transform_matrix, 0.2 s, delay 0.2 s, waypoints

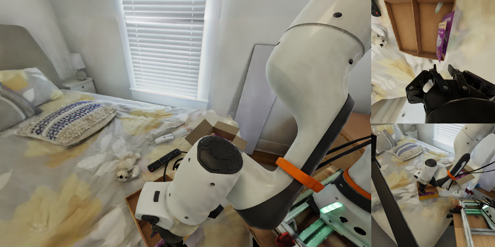R 158 614 156, 9 31 -95, -94 -28 -18, 43. Camera 26 615 624, 74 -36 -56, -42 -91 4
matrix: 0.323 -0.942 0.086 0.158 -0.907 -0.283 0.310 0.614 -0.268 -0.178 -0.947 0.156; gripper: 0.043

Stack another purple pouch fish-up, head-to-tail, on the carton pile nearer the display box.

matrix: 0.329 -0.942 0.067 0.156 -0.893 -0.288 0.346 0.627 -0.307 -0.173 -0.936 0.128; gripper: 0.044
